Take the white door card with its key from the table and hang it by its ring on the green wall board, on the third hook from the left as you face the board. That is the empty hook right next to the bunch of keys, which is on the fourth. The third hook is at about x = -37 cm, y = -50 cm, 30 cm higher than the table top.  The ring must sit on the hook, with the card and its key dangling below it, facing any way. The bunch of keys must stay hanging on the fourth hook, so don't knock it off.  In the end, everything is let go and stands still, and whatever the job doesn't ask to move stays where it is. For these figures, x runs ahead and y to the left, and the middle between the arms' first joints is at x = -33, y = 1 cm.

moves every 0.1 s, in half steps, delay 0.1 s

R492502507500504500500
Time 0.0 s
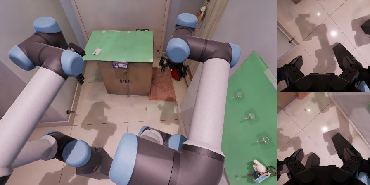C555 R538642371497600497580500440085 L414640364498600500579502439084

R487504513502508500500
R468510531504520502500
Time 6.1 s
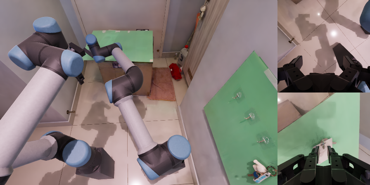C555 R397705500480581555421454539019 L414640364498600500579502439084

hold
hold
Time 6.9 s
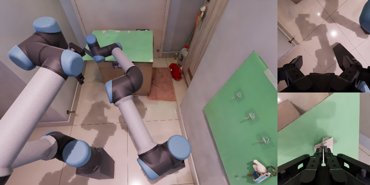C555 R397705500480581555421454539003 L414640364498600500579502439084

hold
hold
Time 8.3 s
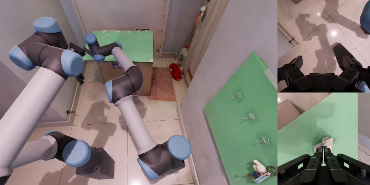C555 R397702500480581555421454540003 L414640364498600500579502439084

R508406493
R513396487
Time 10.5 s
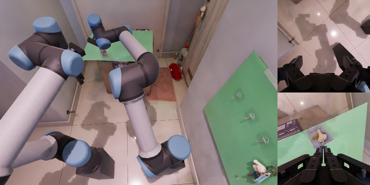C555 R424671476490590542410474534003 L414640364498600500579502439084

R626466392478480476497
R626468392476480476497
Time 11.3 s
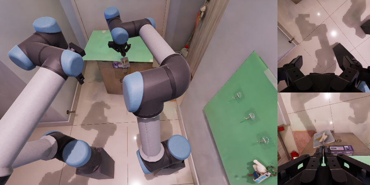C555 R472659434512599510401511509003 L414640364498600500579502439084

R628478392471480482497
R628478390471480482497
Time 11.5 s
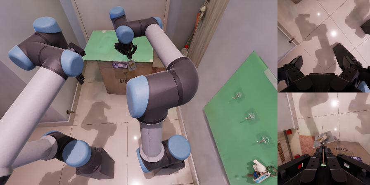C555 R484656424517599502401517501003 L414640364498600500579502439084

R626480390471480482497
R628482390471480482497
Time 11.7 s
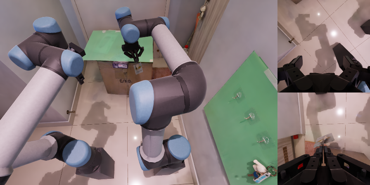C555 R495654414522597494403522494003 L414640364498600500579502439084

R628484390469480484497
R628484390467480487497
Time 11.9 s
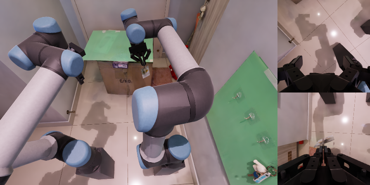C555 R503653407526596489404525487003 L414640364498600500579502439084

R626484388467480489497
R626484388467480489497
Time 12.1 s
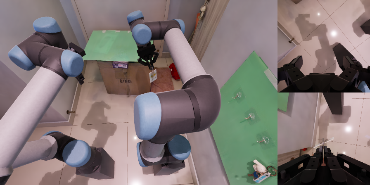C555 R518651394533592479407528477003 L414640364498600500579502439084

R626486386467482489497
R624486386465482489497
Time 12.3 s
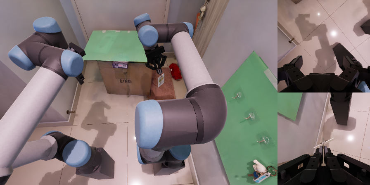C555 R529649384537589472409528468003 L414640364498600500579502439084

R621486384465482491497
R619484382465482493497
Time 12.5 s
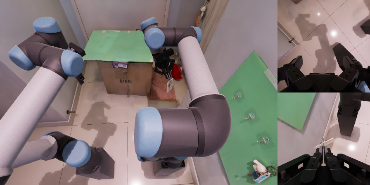C555 R537648376541585467412528462003 L414640364498600500579502439084

R619486380465484493497
R617486379465484493497
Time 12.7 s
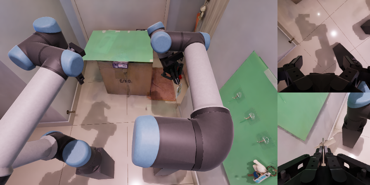C555 R551647363546579459415525453003 L414640364498600500579502439084

R615486377463484495497
R613486375466484497497
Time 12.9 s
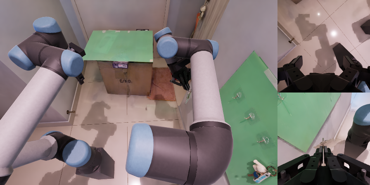C555 R561645352550573453418521446003 L414640364498600500579502439084

R607486375466486499497
R601488376468486498497
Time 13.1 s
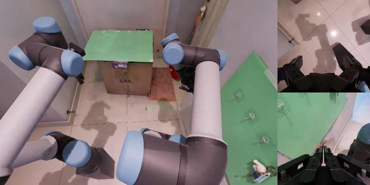C555 R571644341553567448421515440003 L414640364498600500579502439084

R584490391472490500497
R573492402474490500497
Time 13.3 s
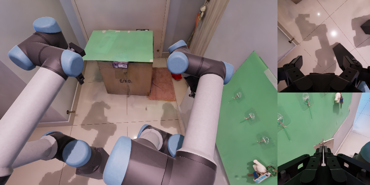C555 R578643332554563445423511437003 L414640364498600500579502439084

R556494423480494500497
R547494434484494501497
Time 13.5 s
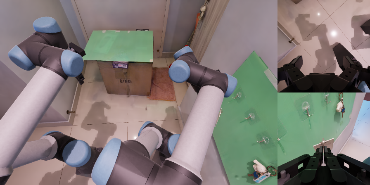C555 R585642323556559442425506434003 L414640364498600500579502439084

R529496458490496501497
R520498470492496501497
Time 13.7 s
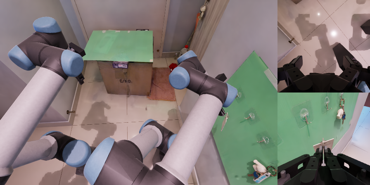C555 R589642317557555440426502432003 L414640364498600500579502439084

R509500489
R506502496
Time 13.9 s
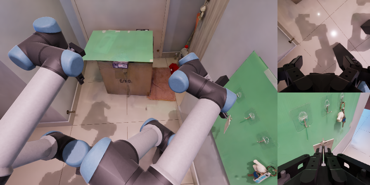C555 R591641313558554439427500431003 L414640364498600500579502439084

hold
hold
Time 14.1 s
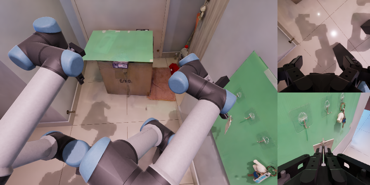C555 R591641313558554439428500431003 L414640364498600500579502439084

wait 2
R504498494
R505494484
R509488459
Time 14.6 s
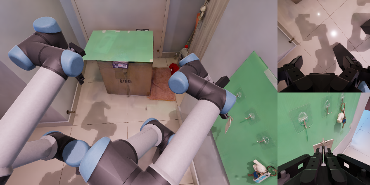C555 R592641312558553439428500431003 L414640364498600500579502439084

R514484443
R519482430
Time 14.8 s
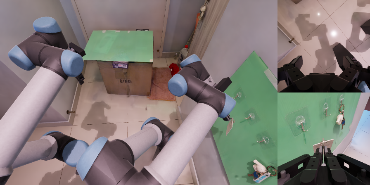C555 R592640309558554439428500431003 L414640364498600500579502439084

R523482430
R523486436
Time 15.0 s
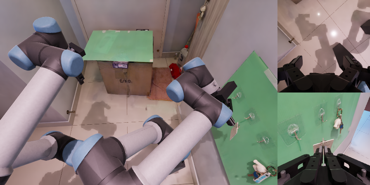C555 R594638302558553439428500431003 L414640364498600500579502439084

R524490442
R522494452
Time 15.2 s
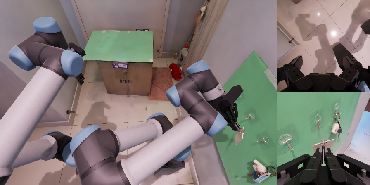C555 R596637297558553439428500431003 L414640364498600500579502439084

R523496458
R520500470
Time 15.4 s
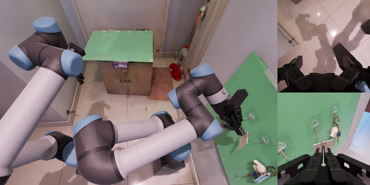C555 R599636292558553439428500431003 L414640364498600500579502439084

R518502477
R511502485
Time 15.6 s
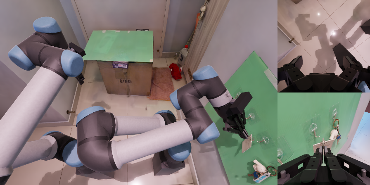C555 R600636290558553439427500431003 L414640364498600500579502439084

R507500489
R502500496
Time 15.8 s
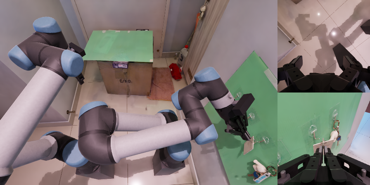C555 R601636288558553439427500431003 L414640364498600500579502439084

hold
hold
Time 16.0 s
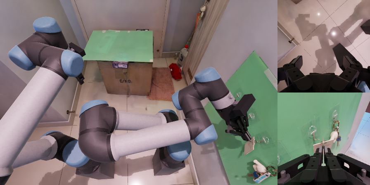C555 R602636288558553439427500431003 L414640364498600500579502439084

hold
R504502500
R506502500
R510504497
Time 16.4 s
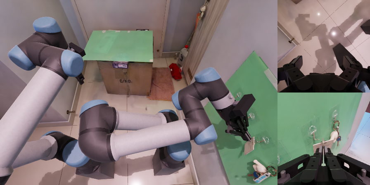C555 R602636288558553439428500431003 L414640364498600500579502439084

R514504497
R516506497
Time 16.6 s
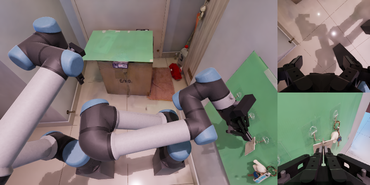C555 R602636288558553439428500431003 L414640364498600500579502439084

R518506499
R516508501
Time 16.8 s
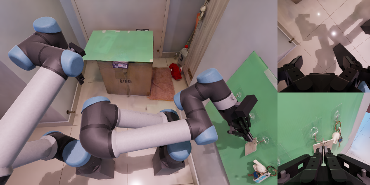C555 R604637287558553439428500431003 L414640364498600500579502439084

R516508501
R512508501
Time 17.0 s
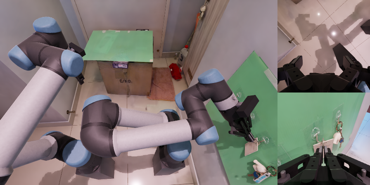C555 R605637287558553439428500431003 L414640364498600500579502439084

R510508501
R506508502
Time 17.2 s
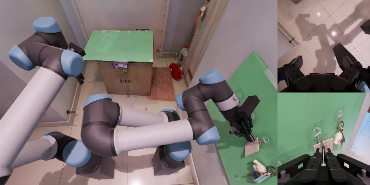C555 R606638287558553439428500431003 L414640364498600500579502439084

R506508502
R504506500
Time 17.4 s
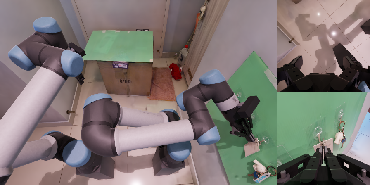C555 R607639288558553439428500431003 L414640364498600500579502439084

R504504500
hold
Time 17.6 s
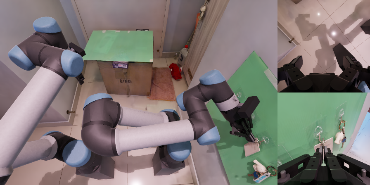C555 R607639288558553439428500431003 L414640364498600500579502439084

hold
hold
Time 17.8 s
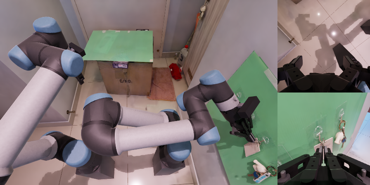C555 R607639287558553439428500431003 L414640364498600500579502439084

hold
R500502500500500500514
R500502500500500500506
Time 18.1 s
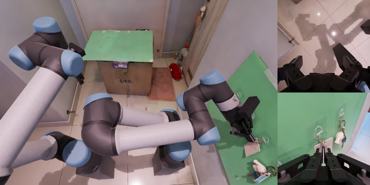C555 R607639287558553439428500431003 L414640364498600500579502439084

R500500500500500500506
hold
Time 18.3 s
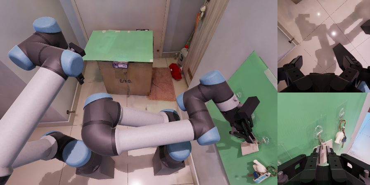C555 R607639287558553439428500431011 L414640364498600500579502439084

hold
hold
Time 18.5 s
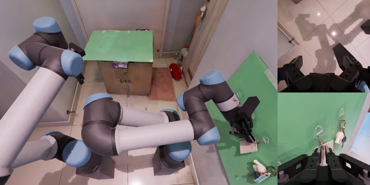C555 R607639287558553439428500431009 L414640364498600500579502439084

hold
hold
